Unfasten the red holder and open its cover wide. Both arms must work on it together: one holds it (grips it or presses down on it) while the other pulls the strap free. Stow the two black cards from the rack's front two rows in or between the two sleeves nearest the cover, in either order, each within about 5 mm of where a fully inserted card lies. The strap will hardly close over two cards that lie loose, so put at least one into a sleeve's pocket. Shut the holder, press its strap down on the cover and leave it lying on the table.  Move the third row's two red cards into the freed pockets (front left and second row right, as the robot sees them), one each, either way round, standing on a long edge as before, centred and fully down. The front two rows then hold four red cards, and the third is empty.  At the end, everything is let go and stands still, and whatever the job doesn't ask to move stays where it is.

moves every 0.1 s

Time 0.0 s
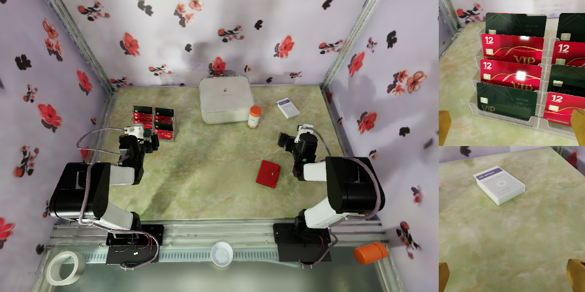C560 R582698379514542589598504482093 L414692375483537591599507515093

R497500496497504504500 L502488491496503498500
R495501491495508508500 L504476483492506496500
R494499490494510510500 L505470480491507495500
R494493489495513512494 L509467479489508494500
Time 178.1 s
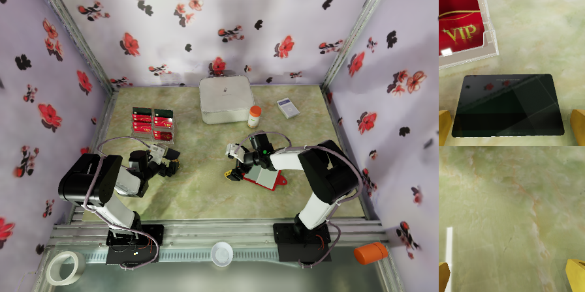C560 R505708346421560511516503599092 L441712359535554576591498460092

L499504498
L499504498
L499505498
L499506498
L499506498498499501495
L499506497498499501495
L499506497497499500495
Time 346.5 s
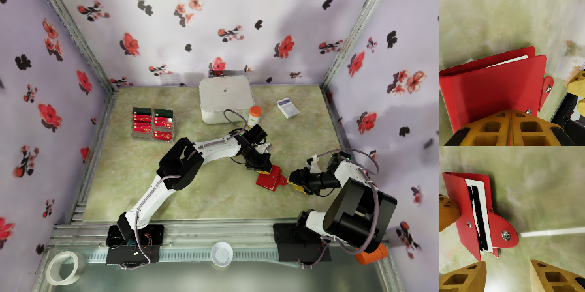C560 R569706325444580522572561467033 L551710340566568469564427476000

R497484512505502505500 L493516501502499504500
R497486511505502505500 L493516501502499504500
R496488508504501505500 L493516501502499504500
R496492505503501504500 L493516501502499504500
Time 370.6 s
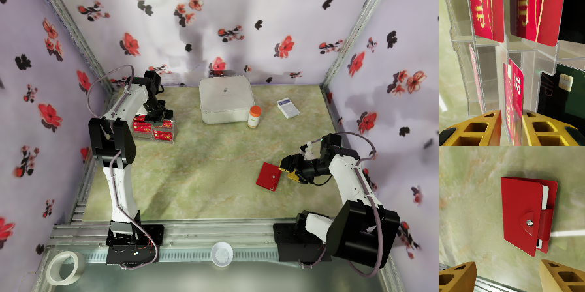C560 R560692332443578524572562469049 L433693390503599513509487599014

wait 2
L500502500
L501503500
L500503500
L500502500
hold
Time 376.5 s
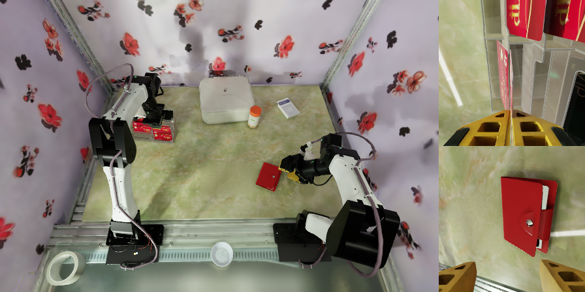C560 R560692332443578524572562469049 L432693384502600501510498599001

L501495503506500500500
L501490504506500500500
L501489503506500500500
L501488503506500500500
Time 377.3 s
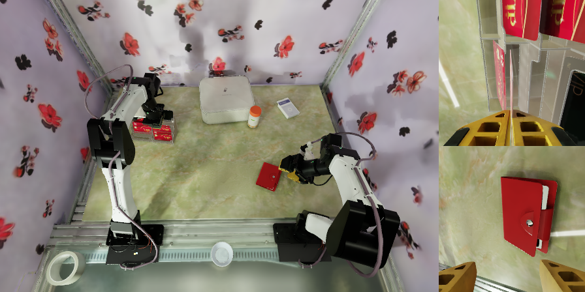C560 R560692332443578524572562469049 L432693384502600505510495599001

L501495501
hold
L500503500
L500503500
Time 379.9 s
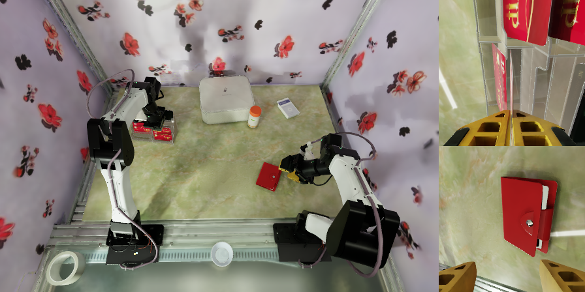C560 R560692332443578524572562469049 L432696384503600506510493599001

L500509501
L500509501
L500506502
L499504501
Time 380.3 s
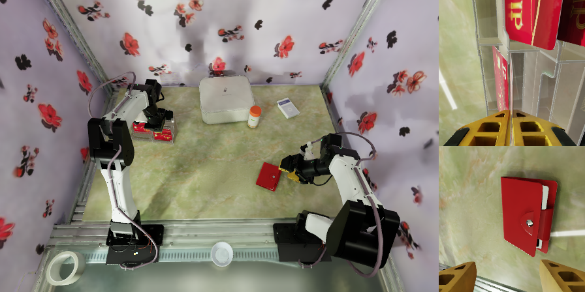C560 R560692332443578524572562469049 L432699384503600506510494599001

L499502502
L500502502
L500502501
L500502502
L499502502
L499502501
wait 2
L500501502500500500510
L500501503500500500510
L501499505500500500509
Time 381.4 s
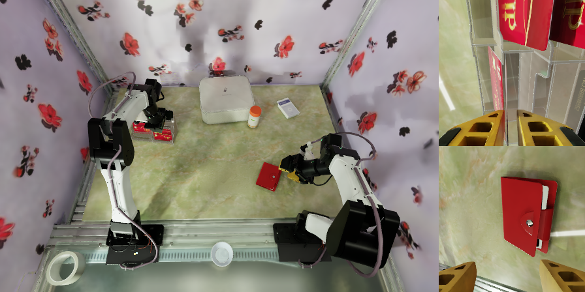C560 R560692332443578524572562469049 L432699385503600508510492599010

L501497505
L501496507
L501493509
L501492507
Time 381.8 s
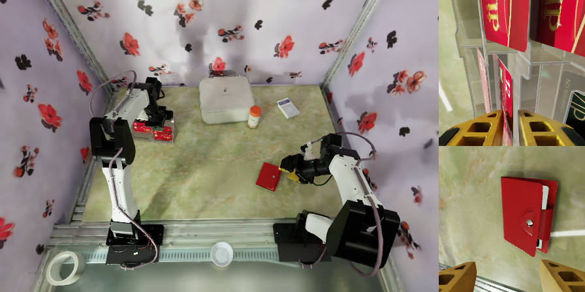C560 R560692332443578524572562469049 L432699388503599510510490599011

L501493505
L500496500496500501500
L500497496496500501500
L500491495496500501500
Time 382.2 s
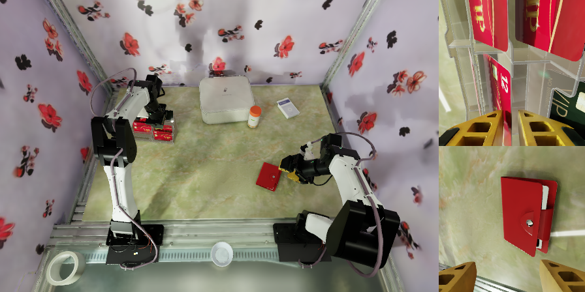C560 R560692332443578524572562469049 L432698390502599510510490599011

L499485494496499500500
L499479494497499500505
L499478492496499500505
L500484491496500500500
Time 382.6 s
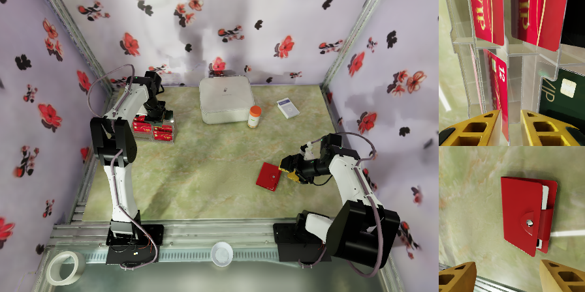C560 R560692332443578524572562469049 L432693390502599510510490599015

L500488492496500500500
L500493492496500500500
L500493493497500500500
L500494494
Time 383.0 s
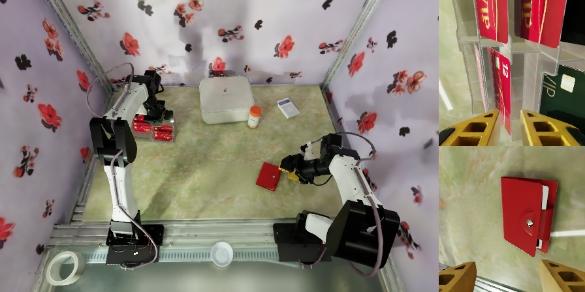C560 R560692332443578524572562469049 L432693389502600509510491599015

L500494495
L500494496
L500496497
L500499497
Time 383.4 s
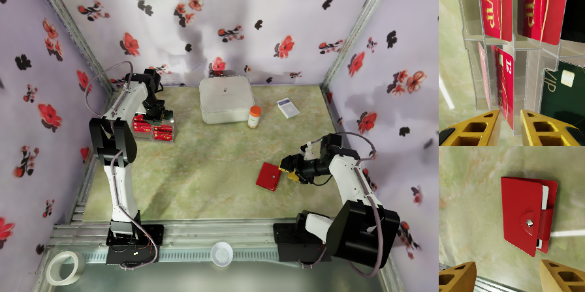C560 R560692332443578524572562469049 L432691388502600508510492599015

hold
hold
hold
hold
L498489501
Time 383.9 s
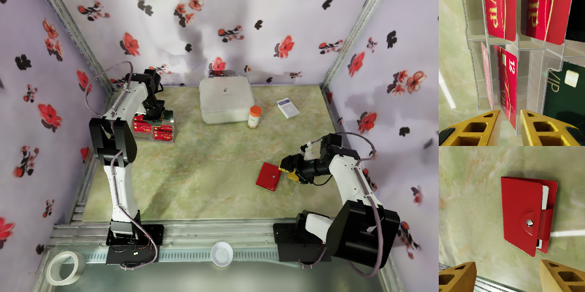C560 R560692332443578524572562469049 L432691388502600507510493599015

L495477501
L481476503
L467484502501500499500
L462497498
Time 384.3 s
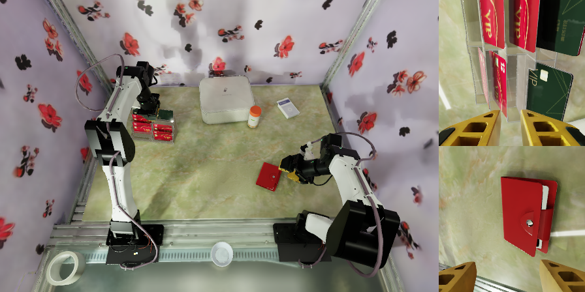C560 R560692332443578524572562469049 L429683390502599511509489599015

L459501499499502499500
L464500502500504499500
L468499504502505498500
L479500504502505498500
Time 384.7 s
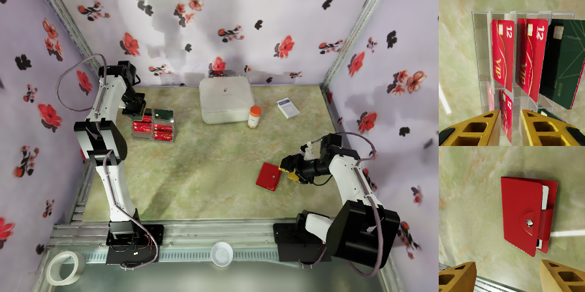C560 R560692332443578524572562469049 L413682389500599510506490599015

L485505509501504498500
L491508514502504498500
L492509516502504498500
L495511514501503497500
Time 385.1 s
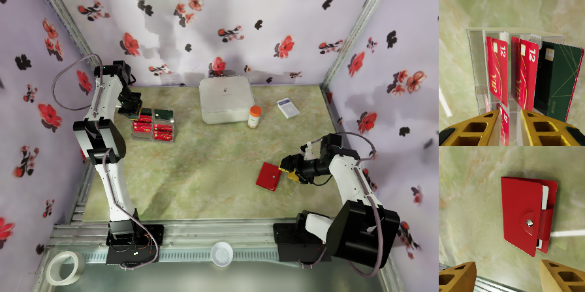C560 R560692332443578524572562469049 L409684392500599511508489599015

L497510514501503498500
L500509512501503498500
L502509510501503498500
L503508509500502497500
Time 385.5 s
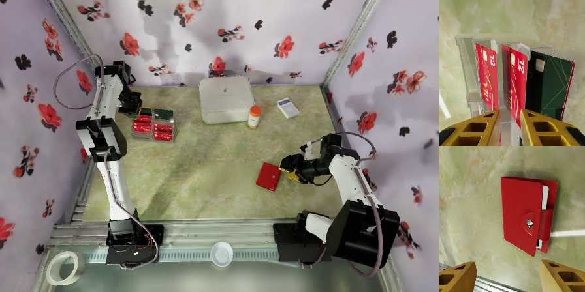C560 R560692332443578524572562469049 L408686395500599511509489599015

L503508511501502497500
L503508511501502498500
L503508507500502498500
L504505505500502498500
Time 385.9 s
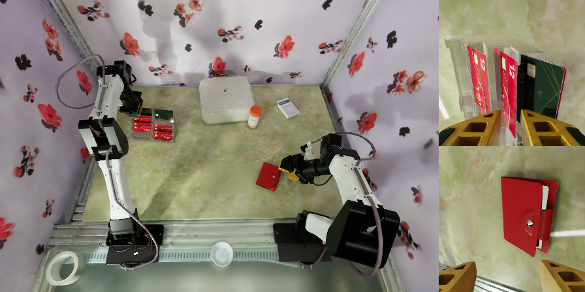C560 R560692332443578524572562469049 L408687397501599512509488599015

L504504504500502498500
L504503503500502498500
L503504503500502497500
L503504502500502497500
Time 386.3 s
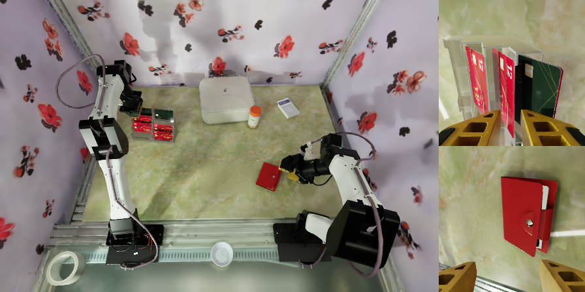C560 R560692332443578524572562469049 L408688397501599512509488599015

L503504502
L503502501
L501501501
hold
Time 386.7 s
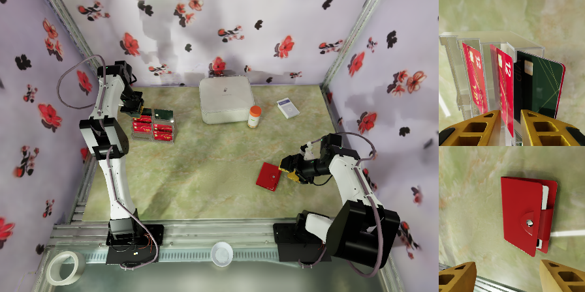C560 R560692332443578524572562469049 L409688398503599511510488599015

hold
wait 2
L499504501
L499507500
L499507500
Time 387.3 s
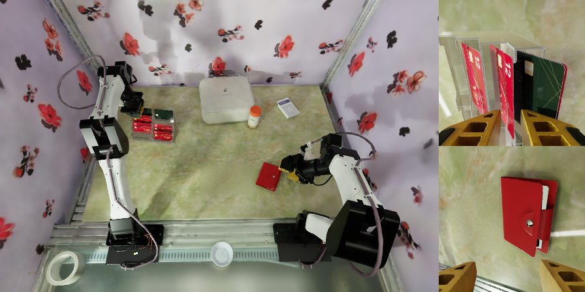C560 R560692332443578524572562469049 L409690397503599511510489599015

L499508500
L498505502
L498506502
L498505502503499501500
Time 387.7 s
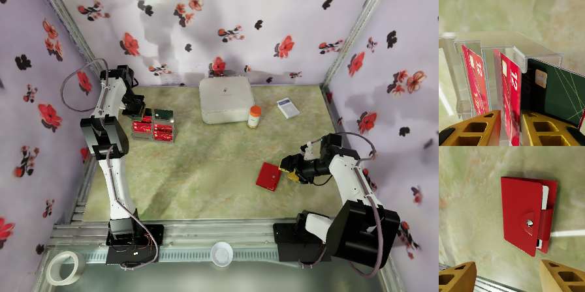C560 R560692332443578524572562469049 L409694397504600509511491599015

L498500502504499501500
L498495503504499501500
L499492501503499501500
L499491499503499501500
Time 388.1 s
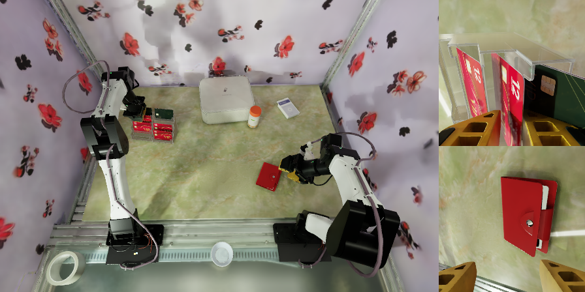C560 R560692332443578524572562469049 L410695397504599510511490599015

L499491499
L499491499
L499491499
L499492500
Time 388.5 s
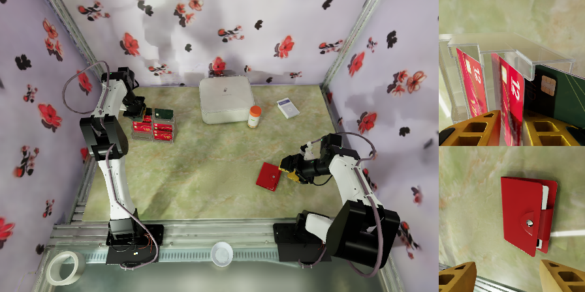C560 R560692332443578524572562469049 L410695397504599511511489599015

L499492500
L499492500
L499494500
L499498500
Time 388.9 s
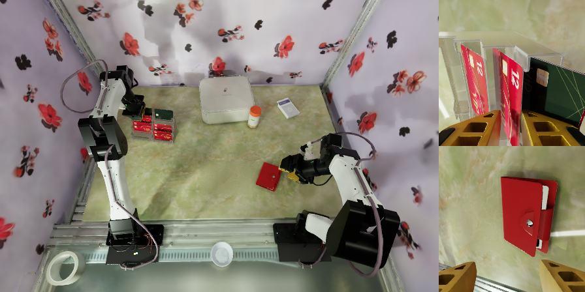C560 R560692332443578524572562469049 L410693397504599513511487599015

hold
L499502500
L499502500
L499502500
L499502500
L499502500
L499502500
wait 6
L499501498
L499501496499502500500
L499501493
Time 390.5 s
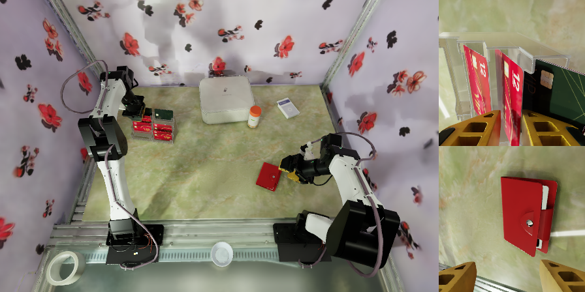C560 R560692332443578524572562469049 L409694397503599511510488599015

L498499493
L497497493501502500496
L497493496503503500500
L497491498504503500500
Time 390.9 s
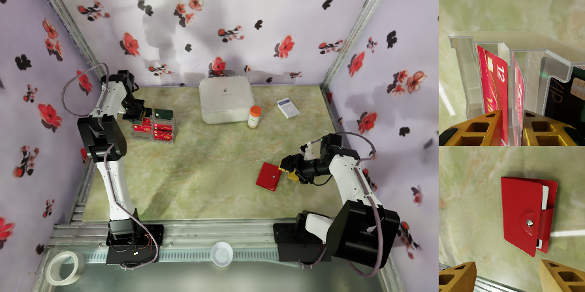C560 R560692332443578524572562469049 L409696393503600508510492599013

L497492500505502500500
L498492501505502500500
L499492502504502500500
L499491504504502500500
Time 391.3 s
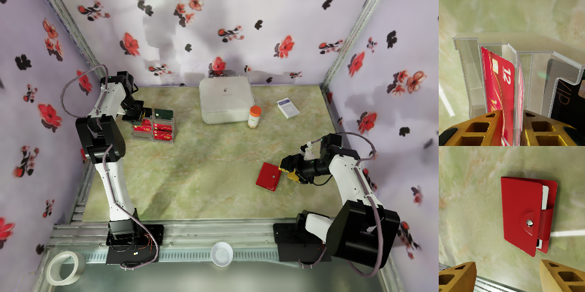C560 R560692332443578524572562469049 L409697393503600509510491599013

L499490504504502500500
L499490504504502500500
L499490503504502500500
L499491502503502500500
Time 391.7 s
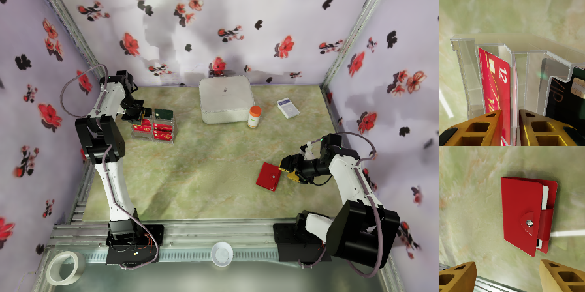C560 R560692332443578524572562469049 L409695393503599511511489599013

L499493501
L500498500
hold
hold
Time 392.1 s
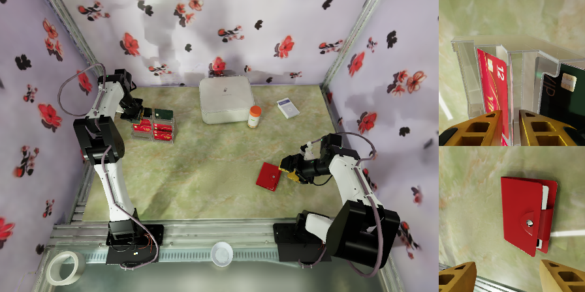C560 R560692332443578524572562469049 L408694393503599512512488598013

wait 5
L501501500500500499495
L501501500500500499495
L500501500500500500495
L500501500500500500495
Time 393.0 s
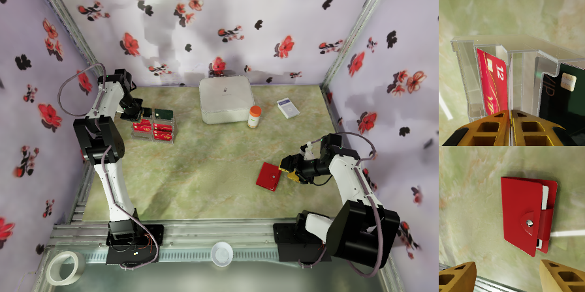C560 R560692332443578524572562469049 L408694394503599512512487598001

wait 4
L500501500499500500508
hold
hold
hold
L500495499
L500489498
L500481498
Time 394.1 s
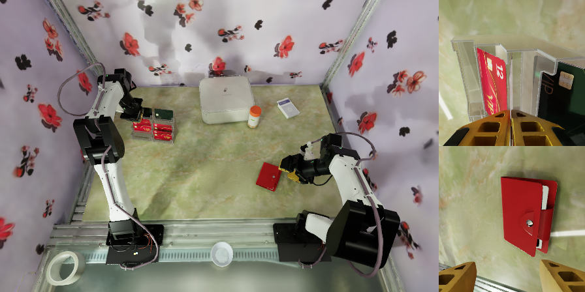C560 R560692332443578524572562469049 L408693394503599513512487598001

L500475498
L500472497
L500474494
L501488492495500499500
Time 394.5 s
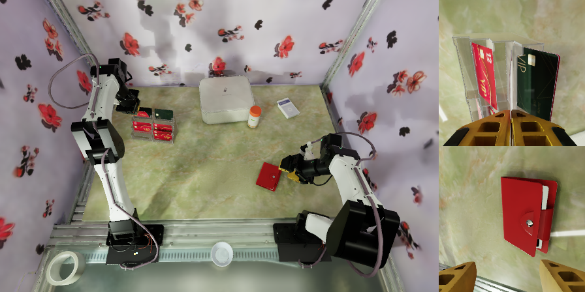C560 R560692332443578524572562469049 L408681395502598518512482598001

L501501491494500499500
L501511491493500499500
L501512494494500499500
L500512495494500499500
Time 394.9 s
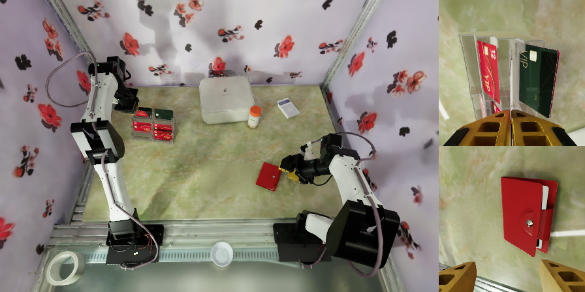C560 R560692332443578524572562469049 L408680394502599516512484598001

L500511496495500499500
L500509497496500499500
L500503499
hold
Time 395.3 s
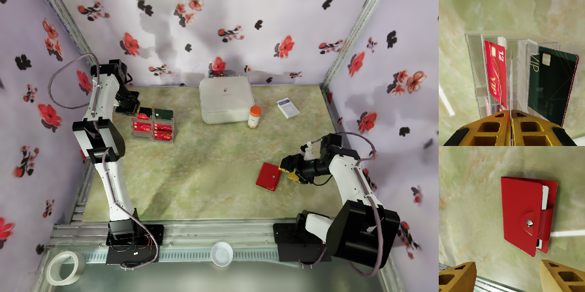C560 R560692332443578524572562469049 L408683393503599512512488599001

L500497501
L500498502
hold
hold
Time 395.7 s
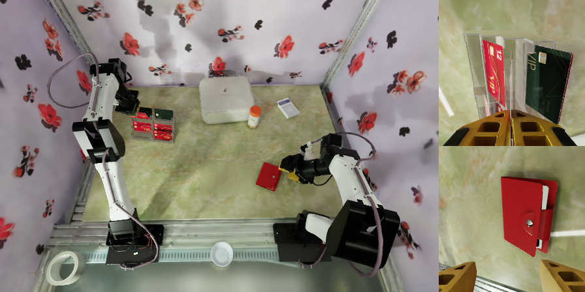C560 R560692332443578524572562469049 L408682393503599512512487598001

hold
hold
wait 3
L499500492499500501500
L498500485498500501500
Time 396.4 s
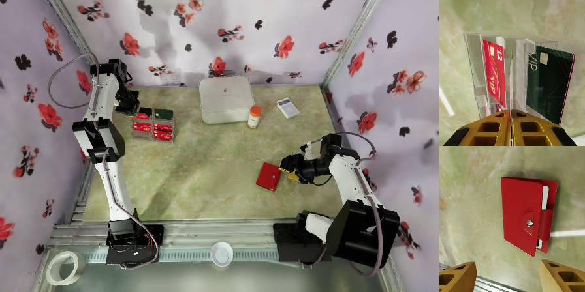C560 R560692332443578524572562469049 L408684392504599510512489599001

L497500478497500501500
L496492477500499501500
L496482481504499502500
L496480484506500502500
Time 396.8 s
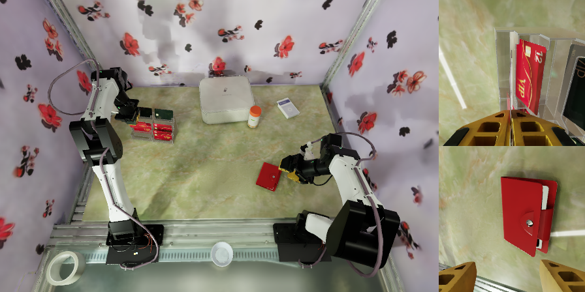C560 R560692332443578524572562469049 L408687385505600502511498599001

L497488490506500502500
L497498493505500502500
L497507498505500502500
L497510501506500502500
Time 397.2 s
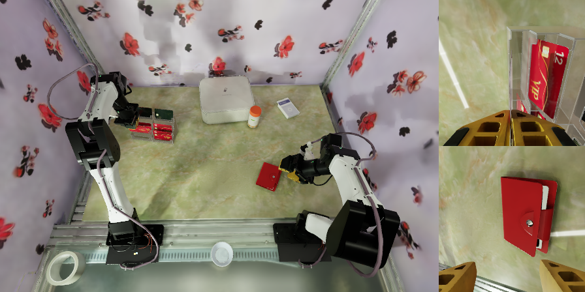C560 R560692332443578524572562469049 L408690381505600500511499599001

L497507504507500503500
L497502506508500503500
L497498507508500503500
L497494506508500503500
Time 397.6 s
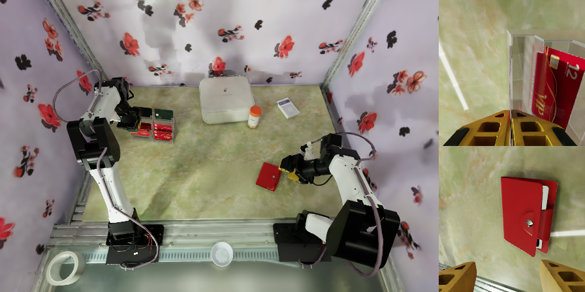C560 R560692332443578524572562469049 L407696381505600501511498599001

L498493504507500503500
L498494503506500503500
L498495502506500503500
L498496502506500503500
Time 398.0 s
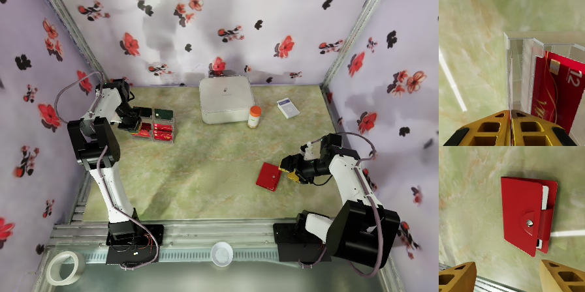C560 R560692332443578524572562469049 L407698381505600502511498599001

L498496502506500502500
L498492502506500502500
L498489502506500503500
L498488502506500502500
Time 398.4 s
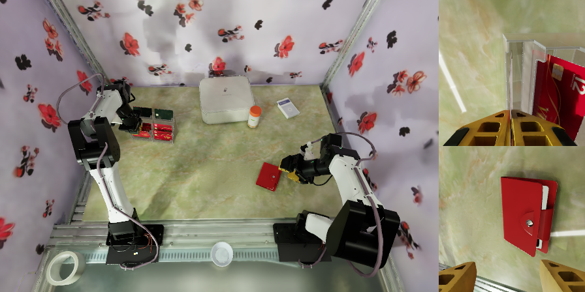C560 R560692332443578524572562469049 L407700381505600502511497599001

L498488502505500502500
L498487501505500502500
L498487501505500502500
L498488501505500502500
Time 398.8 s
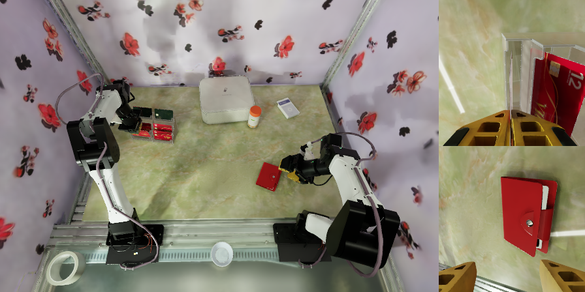C560 R560692332443578524572562469049 L407698381504600505512495599001

L498492501503500502500
L498498501
L498503500
L499503500
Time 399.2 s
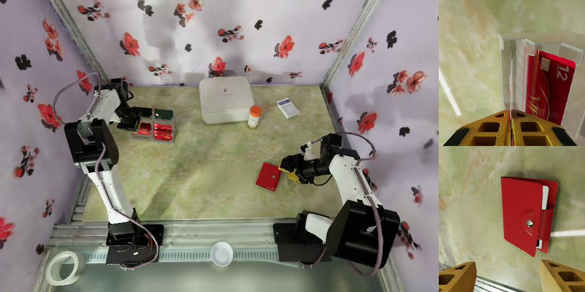C560 R560692332443578524572562469049 L407696382503600508512492599001

L499503499
L500503499
L500503499
L501503499
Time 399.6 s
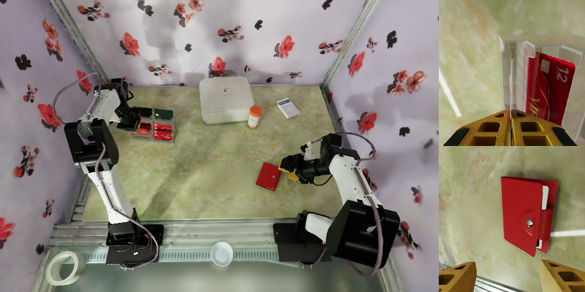C560 R560692332443578524572562469049 L407696382503600507512492599001

L501503499
L501503499
L501503500
L501502500
L501502500
L501502500
L501502500
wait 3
L500505500
L499509500
L499512501
L500515501
L500515502
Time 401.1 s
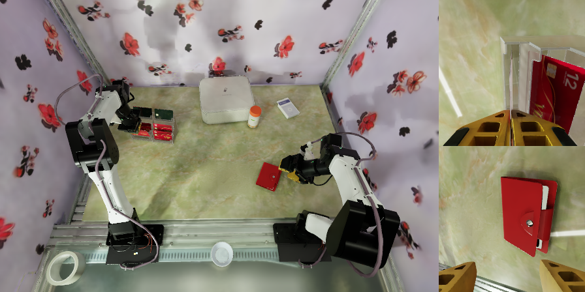C560 R560692332443578524572562469049 L407698382503600507512493599001

L500514502
L500510502
L500509502
L500510502
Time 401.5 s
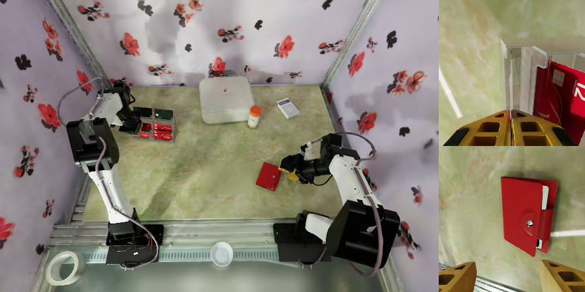C560 R560692332443578524572562469049 L407702381503600506512493599001

L500509502
L500509502
L500510502
L500508501
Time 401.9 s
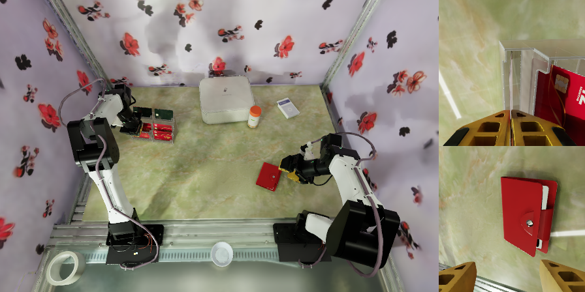C560 R560692332443578524572562469049 L407703382503600507512493599001

L500506501
L500504501
L500504501
L500504500
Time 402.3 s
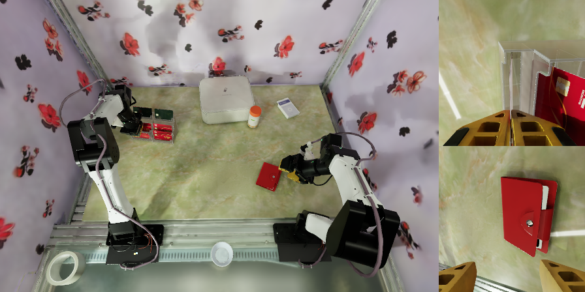C560 R560692332443578524572562469049 L407704382503600507512493599001

L500504500
L500503500
hold
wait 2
L500500501500500500514
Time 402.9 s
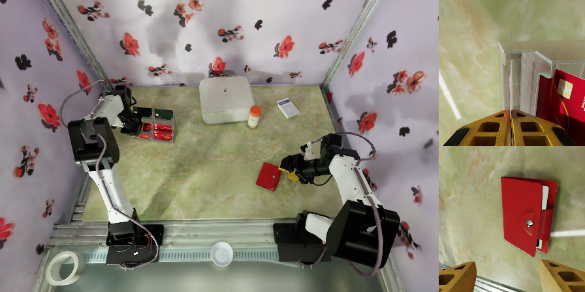C560 R560692332443578524572562469049 L407705382503600507512493599003

L500500502500500500509
L500497504
L500493506
L500489508
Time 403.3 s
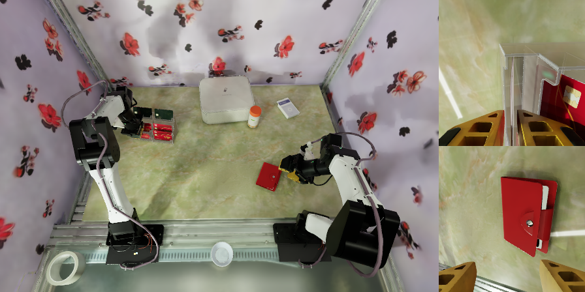C560 R560692332443578524572562469049 L407706382503600505512494599010

L500485509
L501485508
L501487505
L501490502
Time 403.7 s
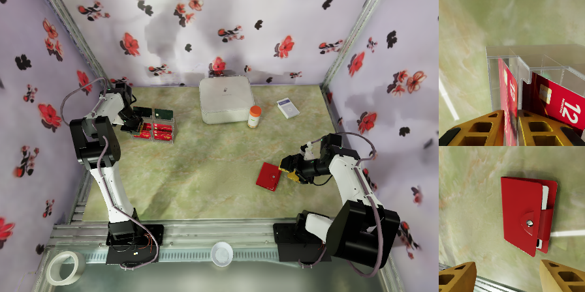C560 R560692332443578524572562469049 L406704385503600508512492599010

L501491500
L501491500
L501491500
L501491500
